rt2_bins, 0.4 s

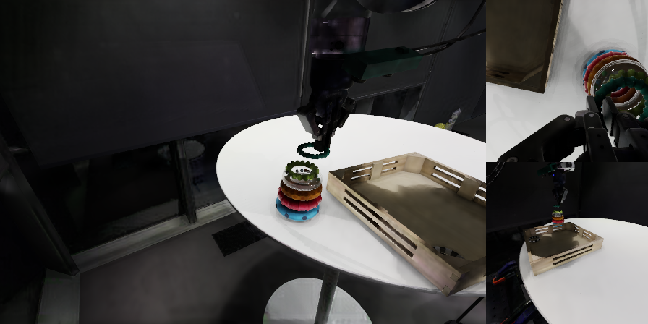R 575 206 156, 1 -1 -100, 1 100 -1, 12. Camera 278 557 360, 77 -42 -48, -50 -86 -4

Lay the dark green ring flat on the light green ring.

0 133 132 122 128 128 128 255
